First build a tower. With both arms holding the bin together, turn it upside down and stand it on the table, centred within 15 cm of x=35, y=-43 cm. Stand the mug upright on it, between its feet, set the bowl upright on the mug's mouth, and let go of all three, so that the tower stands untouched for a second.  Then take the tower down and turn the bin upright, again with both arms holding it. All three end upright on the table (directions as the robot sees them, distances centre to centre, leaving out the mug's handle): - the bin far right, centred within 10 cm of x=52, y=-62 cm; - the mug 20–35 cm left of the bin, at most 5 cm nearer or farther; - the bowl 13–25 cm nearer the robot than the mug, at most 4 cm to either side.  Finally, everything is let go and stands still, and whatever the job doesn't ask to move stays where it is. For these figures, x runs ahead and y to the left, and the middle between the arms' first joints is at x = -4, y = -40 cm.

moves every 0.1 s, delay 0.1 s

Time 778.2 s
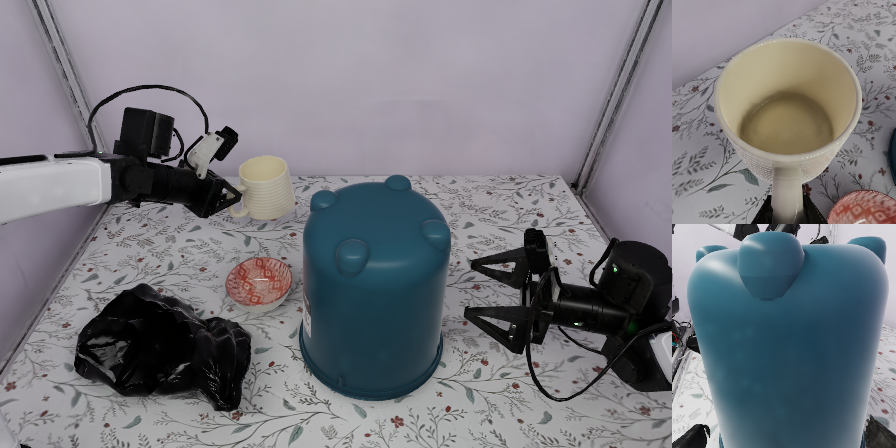C540 R544620361405504531531501595094 L453622417556559558572499431016

L497554507497507501490
L497554504496507501490
L499548501497507501490
L501541498498507500490
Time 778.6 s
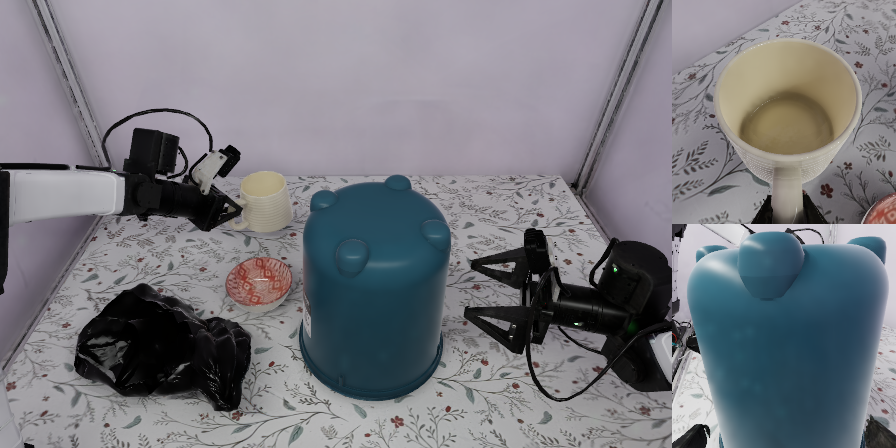C540 R544620361405504531531501595094 L450634421555561557572501430016

L503534496498506499490
L504530495498506498490
L503528494498506498490
L503525492497506498490
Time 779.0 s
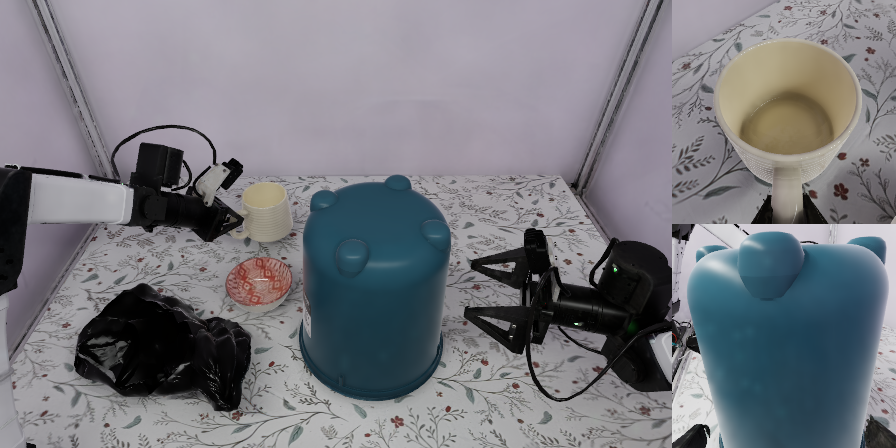C540 R544620361405504531531501595094 L450640423555561557571502430016

L503525491496505498490
L503525490496505498490
L503526490496505498490
L503528489495505499490
